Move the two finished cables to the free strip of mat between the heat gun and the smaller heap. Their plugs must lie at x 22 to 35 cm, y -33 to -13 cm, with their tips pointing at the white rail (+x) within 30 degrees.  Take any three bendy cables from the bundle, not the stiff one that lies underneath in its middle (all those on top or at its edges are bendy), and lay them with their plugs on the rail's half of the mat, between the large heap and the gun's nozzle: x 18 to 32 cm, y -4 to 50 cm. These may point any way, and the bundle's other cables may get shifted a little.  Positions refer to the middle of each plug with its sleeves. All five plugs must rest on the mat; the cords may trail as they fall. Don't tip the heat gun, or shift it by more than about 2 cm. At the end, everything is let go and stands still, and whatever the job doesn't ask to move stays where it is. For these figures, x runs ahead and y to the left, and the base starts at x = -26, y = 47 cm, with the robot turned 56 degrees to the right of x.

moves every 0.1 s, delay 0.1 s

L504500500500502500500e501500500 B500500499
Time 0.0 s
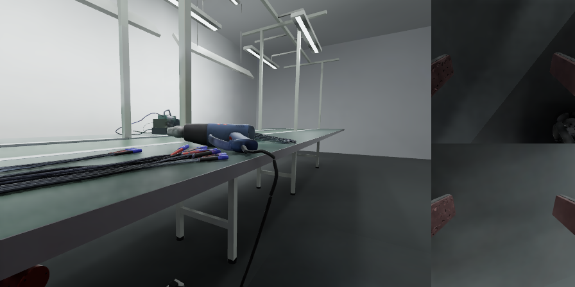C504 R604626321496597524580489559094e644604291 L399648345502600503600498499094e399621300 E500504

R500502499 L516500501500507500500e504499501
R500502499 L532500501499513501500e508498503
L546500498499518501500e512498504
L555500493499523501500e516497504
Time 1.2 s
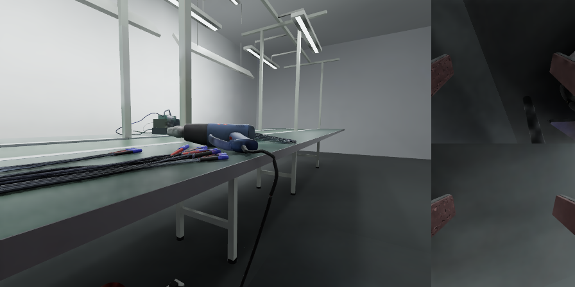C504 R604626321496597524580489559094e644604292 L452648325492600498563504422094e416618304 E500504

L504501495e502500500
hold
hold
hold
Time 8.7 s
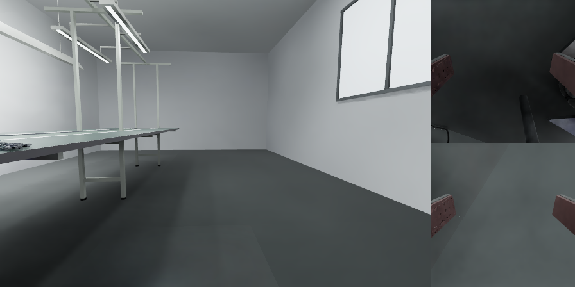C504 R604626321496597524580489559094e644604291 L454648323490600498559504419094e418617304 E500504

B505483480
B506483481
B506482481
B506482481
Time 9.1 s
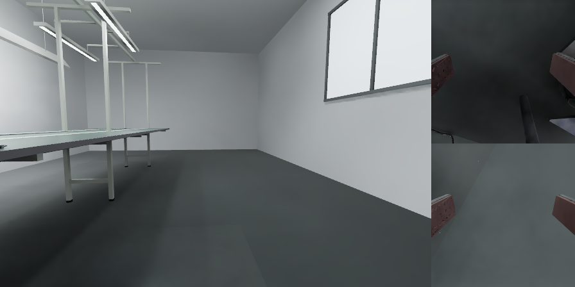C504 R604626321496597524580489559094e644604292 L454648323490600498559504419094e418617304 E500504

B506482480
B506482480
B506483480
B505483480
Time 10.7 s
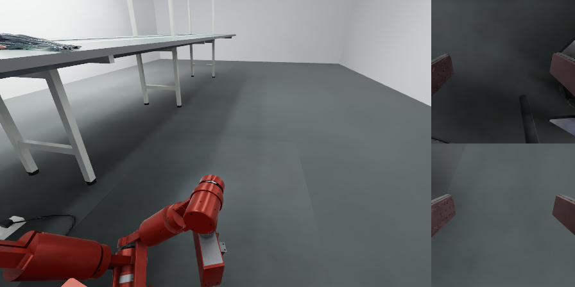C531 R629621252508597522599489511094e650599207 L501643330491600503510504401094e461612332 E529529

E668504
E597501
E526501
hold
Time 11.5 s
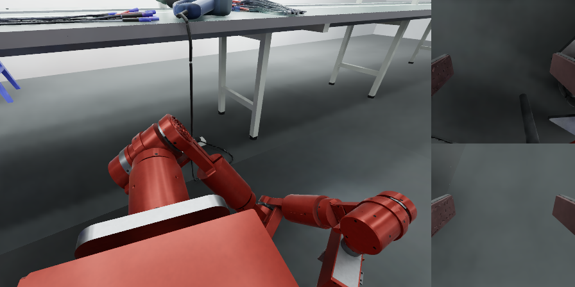C535 R608619163521597511582489444094e594597116 L562641306495600509444504417094e533610334 E571534

R500487500e508487500 L502487505499497499500e509486517
R501487500e508485498 L502487506500497499500
R501487500 L501487505500497499500
R500488500 L501487505500497499500e508486513
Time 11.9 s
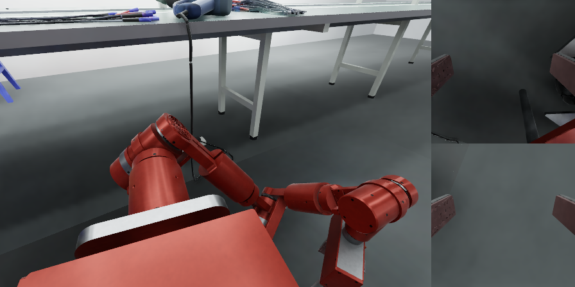C535 R608613163521597511582489444094e598592118 L562635309496600507449504414094e536606338 E571534

R500488500 L502488505500496499500e508483519
R500487500492500504500 L502487506500496499500
R500491499489499507500 L502487505500497499500
R499489501490500505500 L501491503e495475518
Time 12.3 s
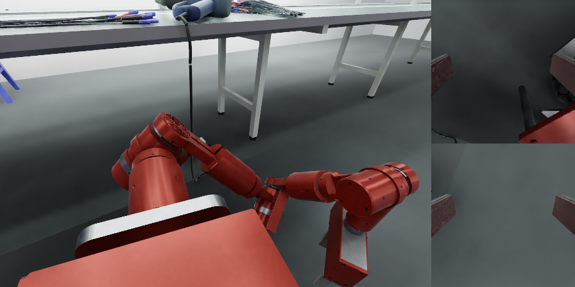C535 R608611163517598505583489445094e601590122 L563632310498600507454505411094e537602343 E571534

R499486500495501501500 L500491503500498500500e495475519
R500484500 L501486505500497499500
R500484500 L501485505499496499500
R500485500 L501487505499496499500
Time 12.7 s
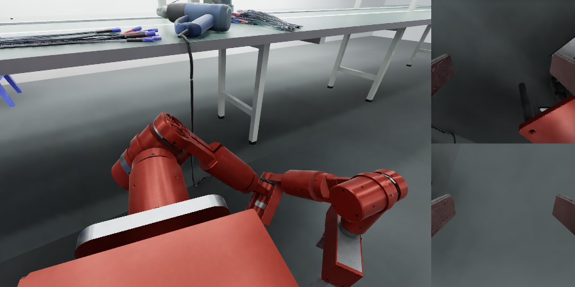C535 R608615163514599499583487445094e601591125 L563637312498600506457505410094e536602348 E571534

R500485500 L501486505500496499500
R500485500 L501485505500497499500
R500486500 L502486505500497499500e499482509
R500486500 L502486505500496499500e499482509
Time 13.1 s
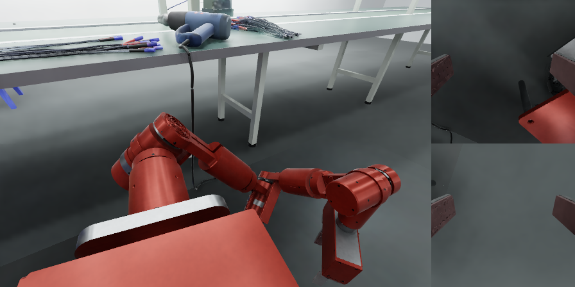C535 R608614163514599499583487445094e601591125 L564637314499600506462505408094e535603350 E571534

R500486500 L501485505500496499500
R500486500 L501486505500496500500
R500486500 L502486505500497500500
R500486501 L501486505500497499500
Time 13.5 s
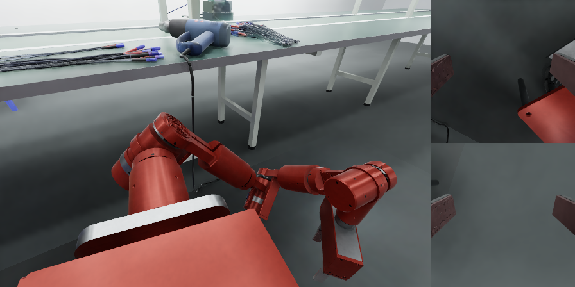C535 R608614163514599499583487445094e601591125 L565637316500600506468505406094e534602352 E571534

R500485501 L501486505499496499500
R500485500 L502486505499496499500
R500486499 L501486505500496499500
R500486500 L501486505500497499500e499482508
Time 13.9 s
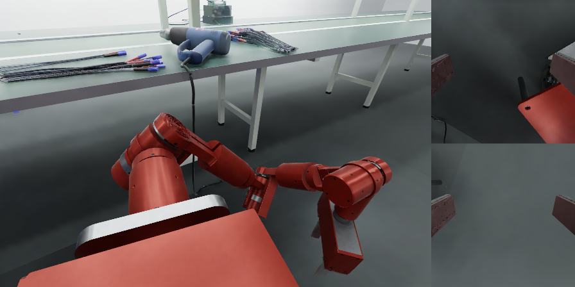C535 R608614163514599499583487445094e601591125 L565637318501600505473505404094e533603354 E571534

R500486500 L502486505500497499500e498482509
R500486500 L502485506500496499500
R500486500 L501485505500496499500
R500486500 L501486505500496499500
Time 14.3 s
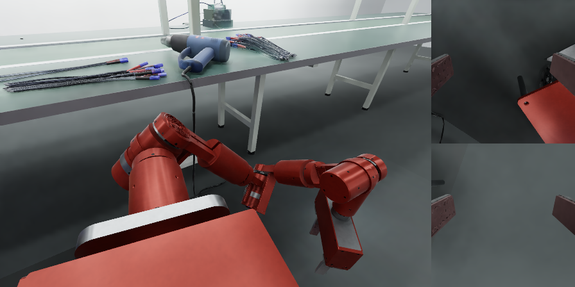C535 R608614163514599499583487445094e601591125 L566637320502600505479505402094e532602356 E571534

R500486500 L501486505500497499500
R500486500 L501486505499497499500
R500486500 L502486505499496499500
R500486500 L501486505500496499500
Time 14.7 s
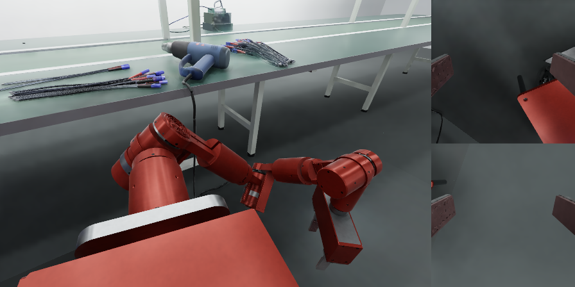C535 R608614163514599499583487445094e601591125 L566637323503600504484505401094e532602358 E571534

R500485500 L501486505500496499500e498482508
R500485500 L502486505500496500500e498481509
R500486500 L501485506500497500500
R500486500 L501485505500497499500
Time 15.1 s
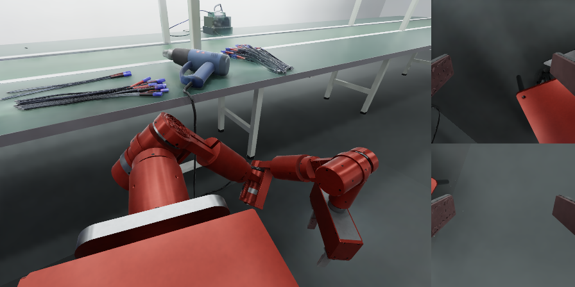C535 R608614163514599499583487445094e601591125 L567637324504600504490505401094e531602360 E571534

R500486500 L502486505500496499500
R500486500 L501486505499496499500
R500486500 L501486505500497499500
R500486500 L501486505500497499500
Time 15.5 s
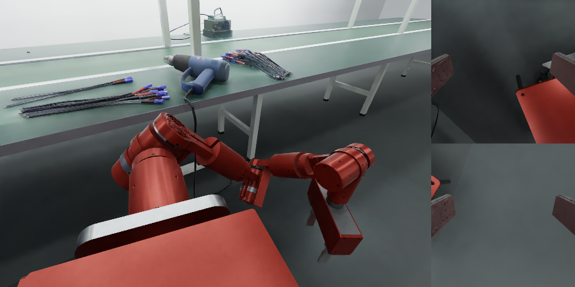C535 R608614163514599499583487445094e601591125 L568636327505600504495504400094e530602362 E571534

R500486500 L501486505500496499500
R500486500 L502486505500496499500
R500486500 L502486505499497499500e497483507
R500486500 L501486505499496499500e497482508
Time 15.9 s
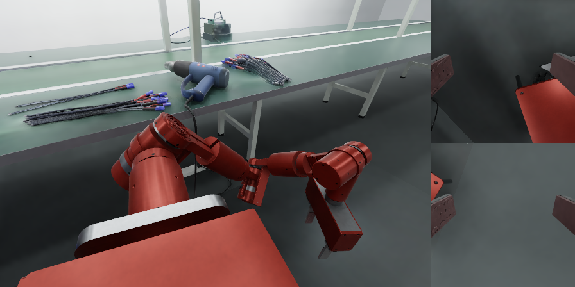C535 R608614163514599499583487445094e601591125 L568637329507600504501504400094e529602363 E571534

R500485500 L501486505500496499500
R500486500 L501486505500497499500
R500486500 L501485505500497499500
R500486500 L502486505500496499500
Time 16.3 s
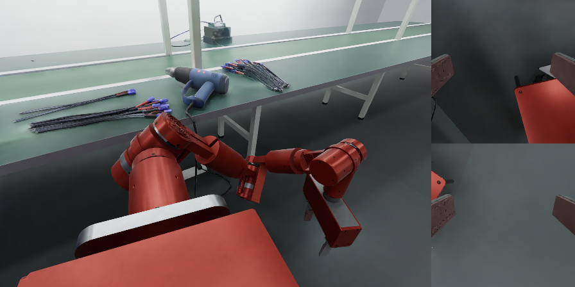C535 R608614163514599499583487445094e601591125 L569637331508600504506504400094e528602365 E571534

R500486500 L502486505500496499500
R500486500 L501486505500496499500
R500486500 L501486505500496500500
R500485500 L501486505499497500500
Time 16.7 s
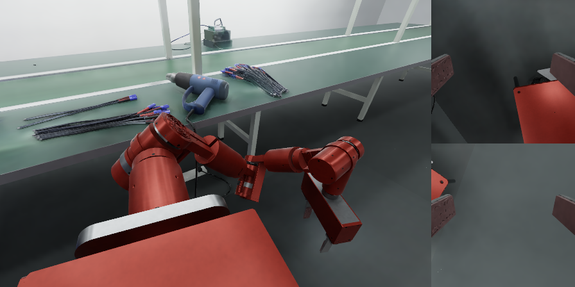C535 R608614163514599499583487445094e601591125 L570636333509600504513503401094e527602366 E571534

R500486500 L501486505499497499500
R500486500 L501486505500496499500
R500486500 L502486505500496499500
R500486500 L502485506500497499500
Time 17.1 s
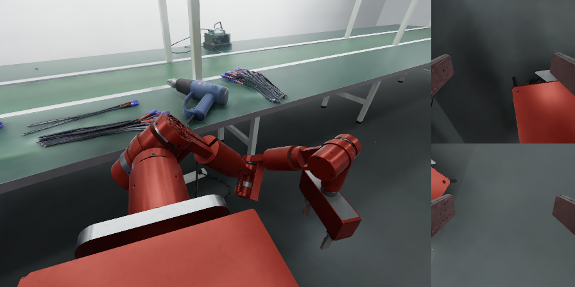C535 R608614163514599499583487445094e601591125 L570636335510599504518502402094e526602367 E571534

R500486500 L501486505500497499500
R500486500 L501486505500496499500
R500486500 L501486505500496499500
R500485500 L501486505500496499500
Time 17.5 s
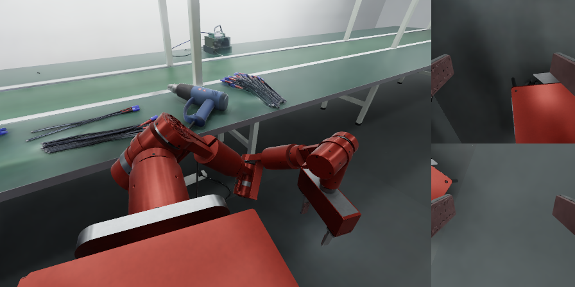C535 R608614163514599499583487445094e601591125 L571636338511599505523502403094e525602368 E571534

R500485500 L501486505499496499500e497483506
R500486500 L502485505499497499500e497483506
R500486500 L501486505500497499500
R500486500 L501486505500496499500
